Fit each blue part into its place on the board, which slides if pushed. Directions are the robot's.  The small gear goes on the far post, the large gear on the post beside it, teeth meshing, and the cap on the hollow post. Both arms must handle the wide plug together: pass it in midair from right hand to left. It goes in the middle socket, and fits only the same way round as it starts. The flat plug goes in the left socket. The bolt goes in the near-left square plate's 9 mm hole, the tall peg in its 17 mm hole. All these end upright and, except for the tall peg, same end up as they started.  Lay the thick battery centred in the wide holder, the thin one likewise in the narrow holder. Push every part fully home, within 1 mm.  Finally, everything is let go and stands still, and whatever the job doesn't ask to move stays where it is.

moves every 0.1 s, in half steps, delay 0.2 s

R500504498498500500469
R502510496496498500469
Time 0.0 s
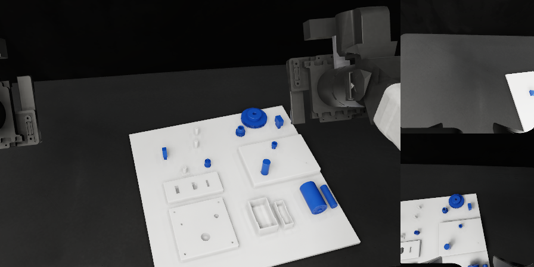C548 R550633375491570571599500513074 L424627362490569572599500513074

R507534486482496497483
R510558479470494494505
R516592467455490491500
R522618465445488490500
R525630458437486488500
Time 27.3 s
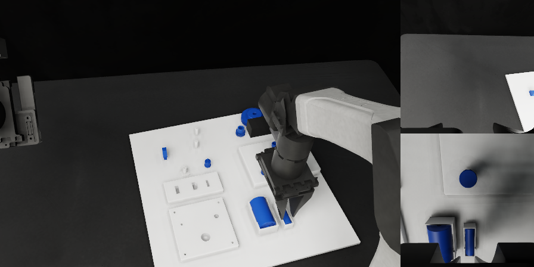C548 R541672349498600503597501523020 L424627362490569572599500513074

R482434585535496511511
R481452595539496511511
R479464603539494511505
R479472599535494509500
R485486577526494506500
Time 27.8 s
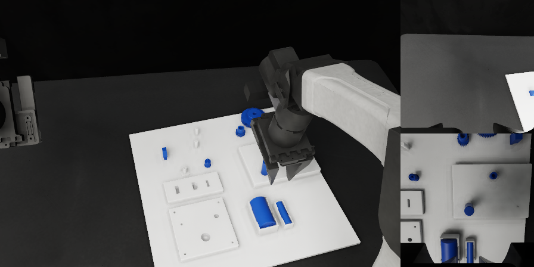C548 R537662365492596525597502524032 L424627362490569572599500513074

R490496557520496503500
R495504538514496503500
R500512522508496501500
R506518504
R508520497
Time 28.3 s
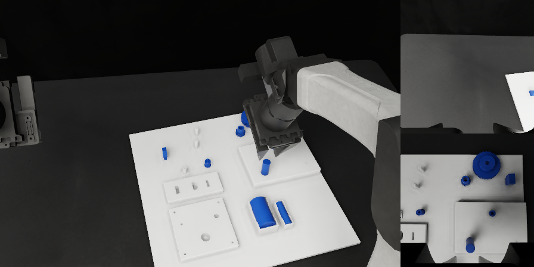C548 R534663377488591539597502525031 L424627362490569572599500513074

R508512499
R508504501
R508502503
R506502500
R506500500
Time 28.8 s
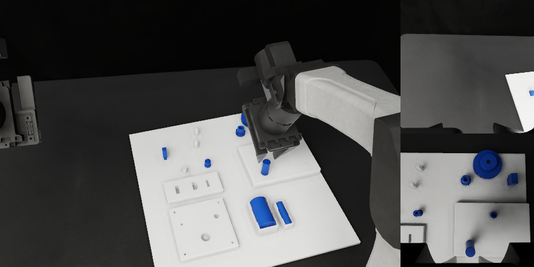C548 R534665376489592538597501526031 L424627362490569572599500513074

R506500500
R506500500
hold
R502502500
R502502502
R502506504
R501508508
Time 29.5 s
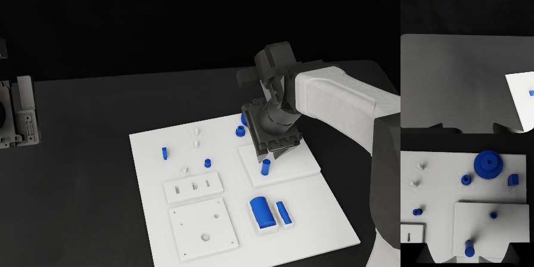C548 R534665376489592538596500528031 L424627362490569572599500513074

R501516508
R503520508
R504530504
R502536502
R502540498
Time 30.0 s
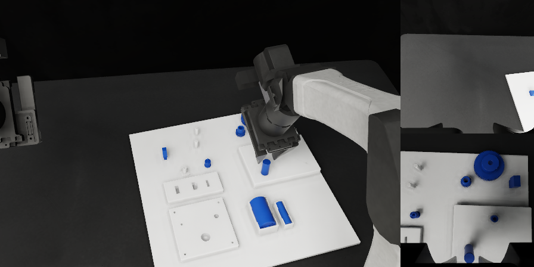C548 R534668378489592539596500528031 L424627362490569572599500513074

R502538498
R502528498
R502516498
R502506500
hold
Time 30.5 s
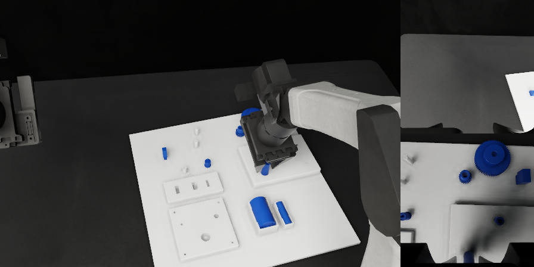C548 R534675377489592537596500528031 L424627362490569572599500513074

hold
hold
R500500502500502502468
R500500502500502500468
R500500502500502500484
R500500502500502500487
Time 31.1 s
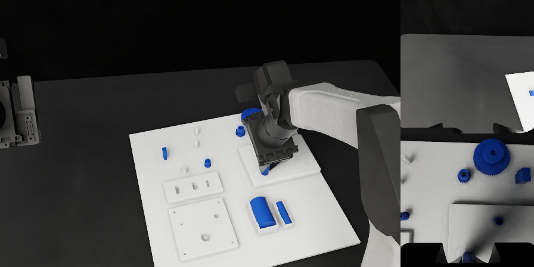C548 R535675378489592538596500528013 L424627362490569572599500513074

R498500500500502502487
R498500500500500502487
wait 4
R500498500
R500494500
R500490500
R500486502
R500480502
R500476502
R500470502
R500466504
R500464504
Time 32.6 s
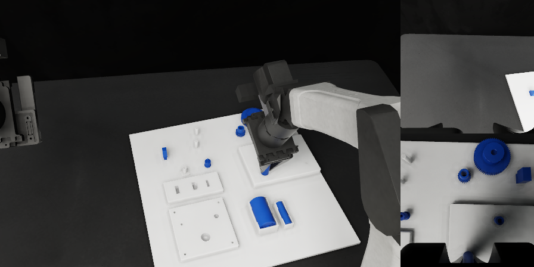C548 R535675377488592537596501527013 L424627362490569572599500513074

R500464504
R500466504
R500466504
R500468504
R500468504
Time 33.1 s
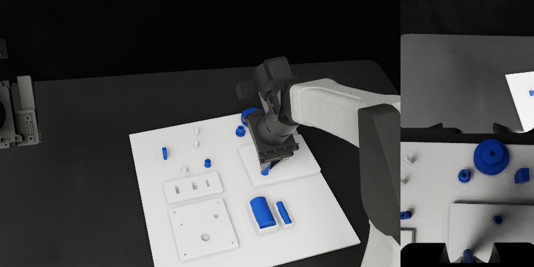C548 R535674377489593536596501527013 L424627362490569572599500513074

R500468504
R500470504
R500474506
R500476506
R498480506
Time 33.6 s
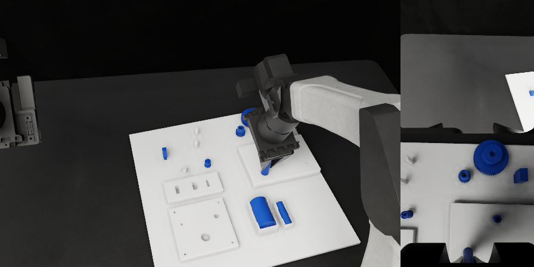C548 R535673377489593535596501527013 L424627362490569572599500513074

R497484508
R497492510
R497496508
R497498508
R498498506
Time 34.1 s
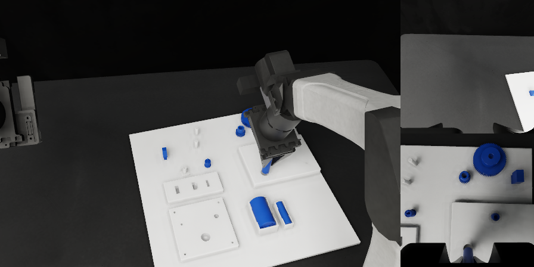C548 R535670377489592536596501527013 L424627362490569572599500513074

R498498504
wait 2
R500494500
R500486500
R498466498
R498450494
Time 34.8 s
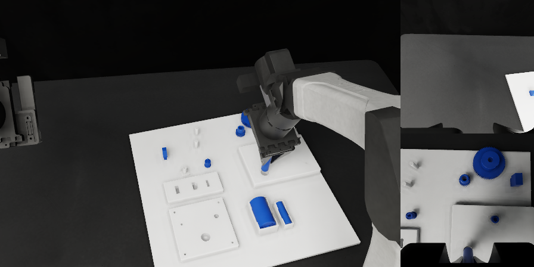C548 R534669378488592538596501527013 L424627362490569572599500513074

R489452485498494498490
R478462476498490498490
R457484449494480498490
R435498425490470495490
R417506400488458493490
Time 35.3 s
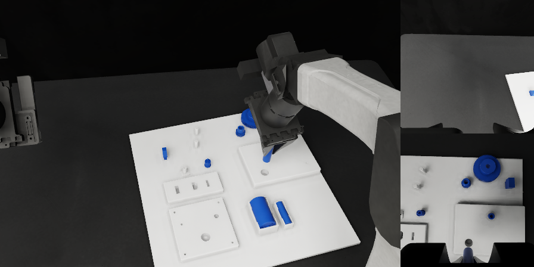C548 R533661376488592537596501529013 L424627362490569572599500513074

R410516379483452491490
R413526366479450486490
R415530366479450486490
R430530381481456487490
R445528396483462489490
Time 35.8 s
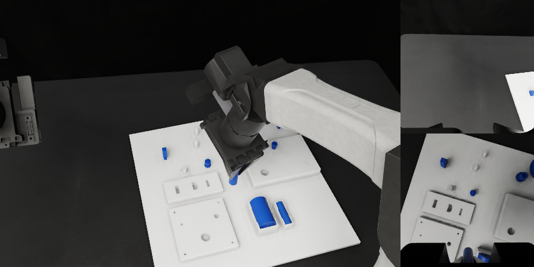C548 R512658356480594527581501558013 L424627362490569572599500513074

R467530422485474489490
R482532441489482491490
R497542460489490491490
R506554468489496491490
R510568475489498491490
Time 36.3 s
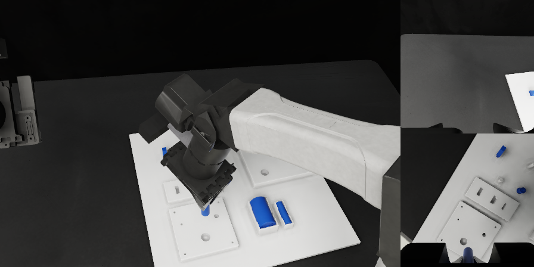C548 R503658344478595520569501572013 L424627362490569572599500513074

R512576473489498489490
R514576471487498489490
R516576471487498487490
R516568471487498487490
R516560471487496487490
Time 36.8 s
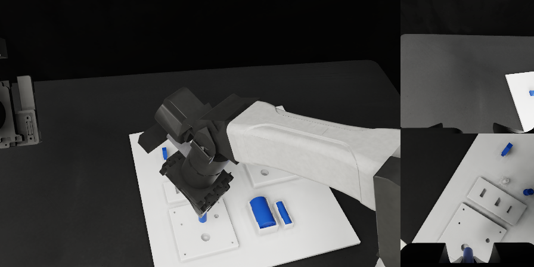C548 R502664345476595521570501572013 L424627362490569572599500513074

R516550471487496487490
R514546473487498487490
R514546473487498487490
R514544473487496487490
R514542473489496489490
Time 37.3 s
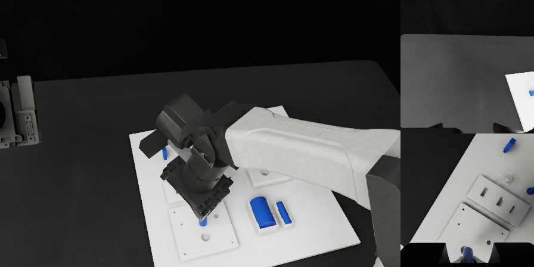C548 R502666345477595521570502572013 L424627362490569572599500513074

R514536477491498491490
R507522486494498494490
R500508496
hold
hold
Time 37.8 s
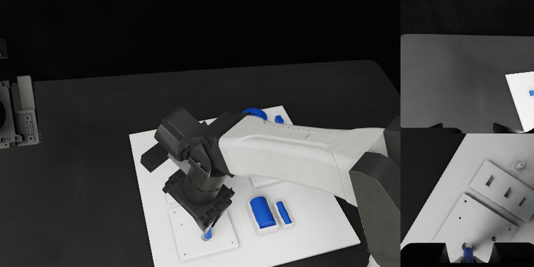C548 R504672341481597515569502573013 L424627362490569572599500513074

hold
R498504500498500500490
R498512498496500498490
R498514500
R498514500
R496508500
R496508502
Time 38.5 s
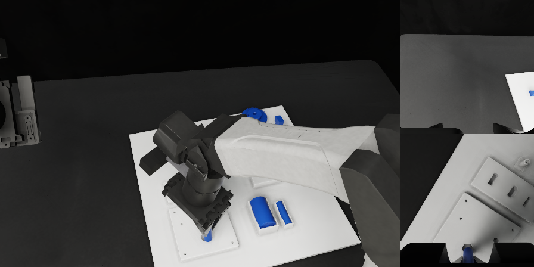C548 R504673341483598514569502573013 L424627362490569572599500513074

R494508502
R494508504
R496508502
R494508504
R494508504500500500490
R492508505
R492508505
R496506504500500500490
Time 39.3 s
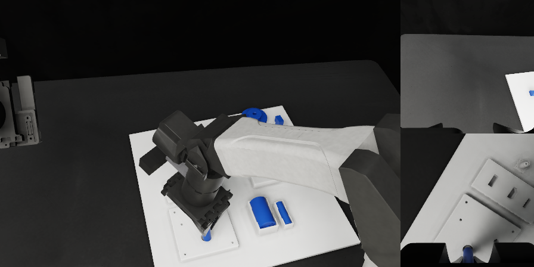C548 R503674341482597515568502573013 L424627362490569572599500513074

R496500502
R498502502
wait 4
R500500500504500504490
R502500500509500509490
R504500498513500513490
R504498498515500513490
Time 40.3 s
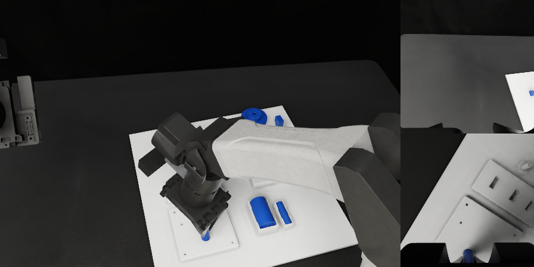C548 R503675342480597516568502573013 L424627362490569572599500513074

R506496496515500513490
R506496496515500513490
R504498496509500509490
R502500498
hold
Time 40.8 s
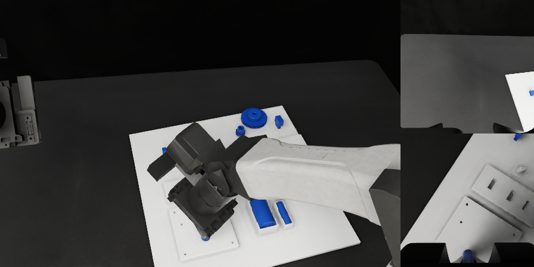C548 R503676341471592525568502573013 L424627362490569572599500513074

R502502500
hold
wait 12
R502502498500500498514
R502502498500500498512
R502502498500500498512
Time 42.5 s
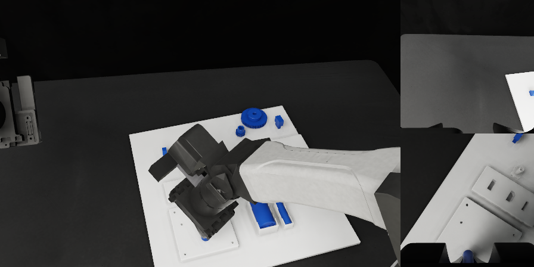C548 R503676342470592526568501573013 L424627362490569572599500513074

R504502498
R504500498
R504500498
R504500498
hold
hold
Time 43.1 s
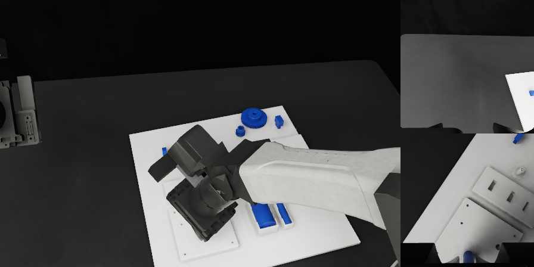C548 R503676341470592526568501573024 L424627362490569572599500513074

hold
hold
R500492502
R500486502
R498460504
R493432508
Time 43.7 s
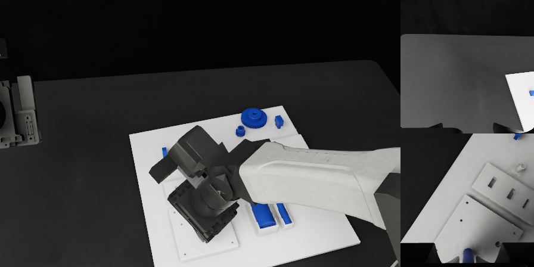C548 R504676340472593525568501573024 L424627362490569572599500513074

R483402517509500509500
R474380524515500515500
R480388529515502515500
R486408529513504515500
R505438546511512511500
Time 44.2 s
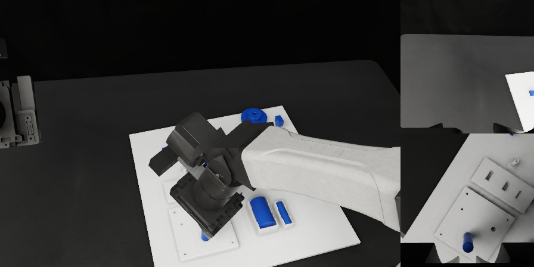C548 R506665339475594522568501573024 L424627362490569572599500513074

R522456562509518509500
R548464594507528509500
R562468613506534506500
R579476634504540504500
R588480643502542504500
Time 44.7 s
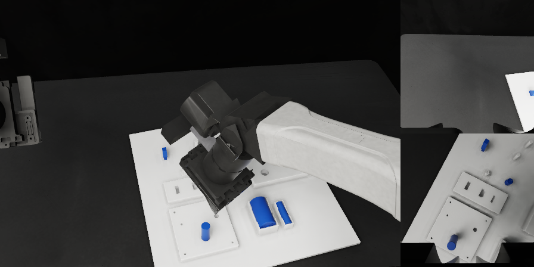C548 R513660350478593528579500562024 L424627362490569572599500513074

R592480649502544504500
R592480649504542504500
R583482636504538504500
R578484624504536504500
R559502600506528504500
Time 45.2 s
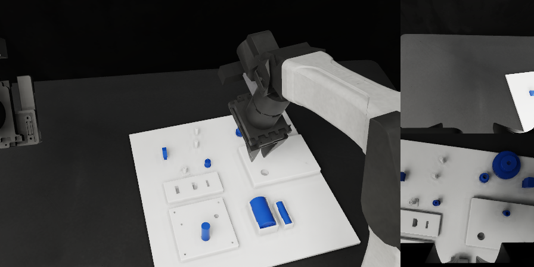C548 R532660378489595531595500532024 L424627362490569572599500513074

R546520581506524504500
R526540556506516502500
R517550541506512502500
R512538525506508502500
R514534505500506502500
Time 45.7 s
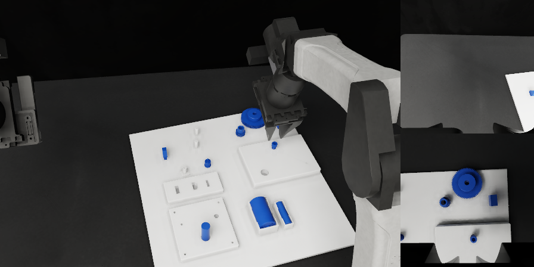C548 R540665391493594533598501520024 L424627362490569572599500513074

R514524501498506502500
R514514503498506502500
R514510505
R512508505
R512508505
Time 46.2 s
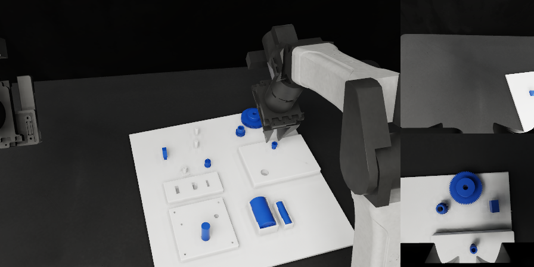C548 R540669393493594534598501519024 L424627362490569572599500513074

R512508505
R510506505
R504504502
hold
hold
hold
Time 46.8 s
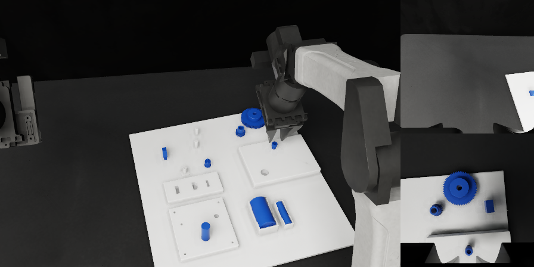C548 R541670393493594534599501516024 L424627362490569572599500513074

hold
R500502500
R500504502
R500508504
R502512506
R502516506
R502520504
R502522500
R502522498
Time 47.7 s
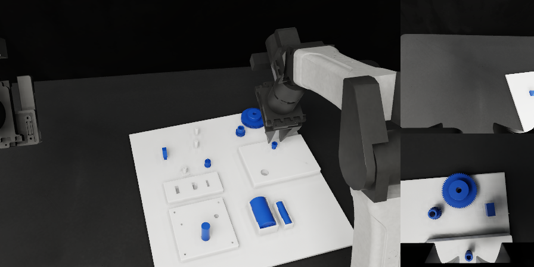C548 R541673395493594534599501516024 L424627362490569572599500513074

R502514498
R502508500
hold
hold
hold
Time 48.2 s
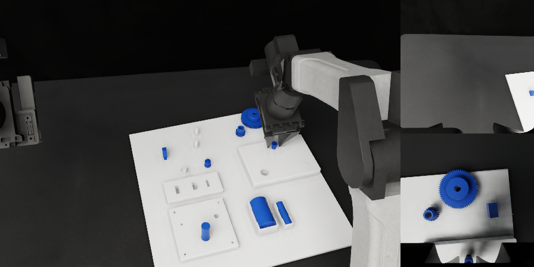C548 R541676394493594534599501516024 L424627362490569572599500513074

hold
R502500500500500498476
R500500500500500498476
R500500500500500498489
R500500500500498500491
R500500500500498500491
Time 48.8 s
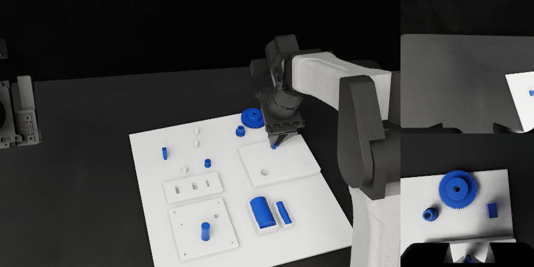C548 R541676394493594534599501516009 L424627362490569572599500513074

R498500500500500500491
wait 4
R500498500
R500494500
R498490500
R500486500
R500480500
R500474500
R500470502
R498464504
R498462506
R498462506
R498464506
R498466506
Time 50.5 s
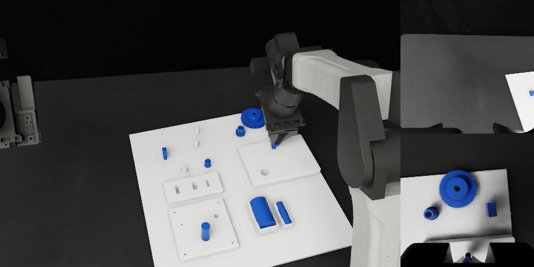C548 R542674394494594533599501516009 L424627362490569572599500513074

R498468506
R497468508
R498470506
R498470506
R498474506
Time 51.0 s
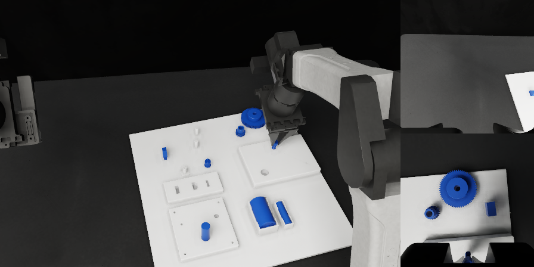C548 R542674394494594532599501516009 L424627362490569572599500513074

R498478506
R500482506
R499484508506500500491
R499484508506500500491
R497484508506500500491
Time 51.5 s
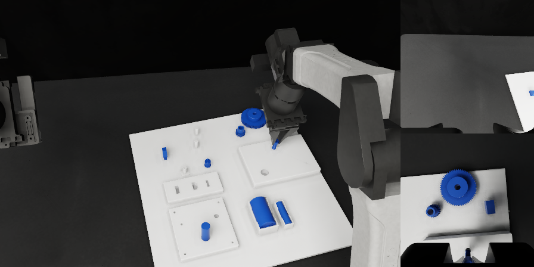C548 R542672394494595531599501516009 L424627362490569572599500513074

R498486506
R500490506
R500498504
hold
hold
hold
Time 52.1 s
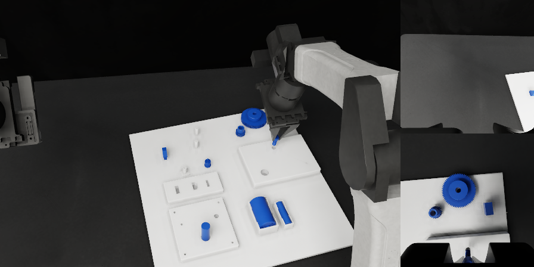C548 R542670394493594533599501516009 L424627362490569572599500513074

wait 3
R502498498
R502492498
R500482498
R500474496
R491478487498496500491
R483484479498492500491
R463490451494484498491
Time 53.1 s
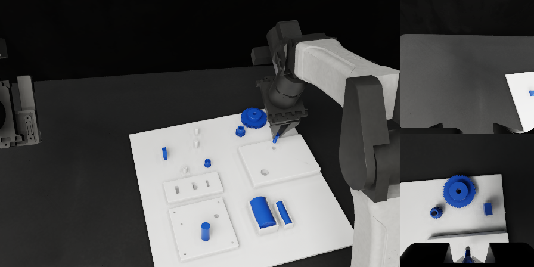C548 R542668394494594533599501516009 L424627362490569572599500513074

R441496426490474495491
R418506386482462493491
R409518365477456490491
R408524355475454488491
R408522353477452486491
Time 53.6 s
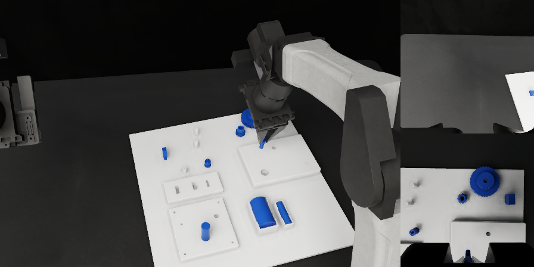C548 R529664381490595529595501532009 L424627362490569572599500513074

R419520364479458486491
R430518379481462489491
R456518409485474489491
R475520428485482491491
R495526452489492491491
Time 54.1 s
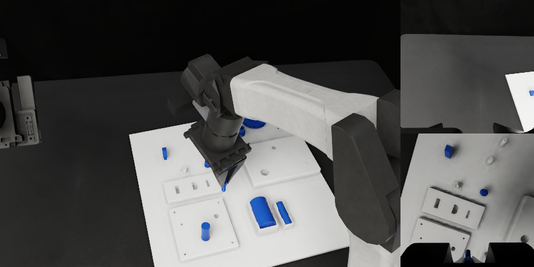C548 R510664358488598515580501559009 L424627362490569572599500513074

R506532466490496493491
R510540473490500493491
R510542479492500493491
R510542479492500493491
R512544477490500493491
